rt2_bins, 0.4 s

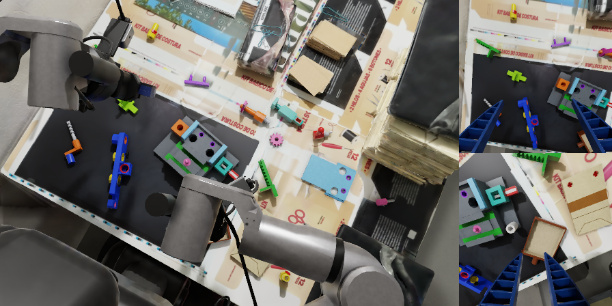R 246 -103 147, 10 1 -100, -53 -85 -6, 32. L 408 168 249, 30 5 -95, 17 -98 0, 102. Camera 229 -168 971, 19 10 -98, 44 -90 0

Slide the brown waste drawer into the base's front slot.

0 100 149 105 129 137 93 178 128 128 128 128 128 128 0
